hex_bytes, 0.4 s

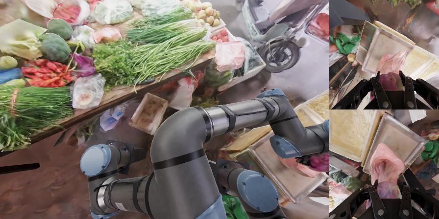R 649 669 -59, -33 93 18, -50 -1 -86, 59. L 567 669 -14, 36 91 -21, 49 0 87, 58. Camera 766, -6 96 28, 100 6 0

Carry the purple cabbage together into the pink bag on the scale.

8D882E8D480080080055E8047CC92B80080080057A
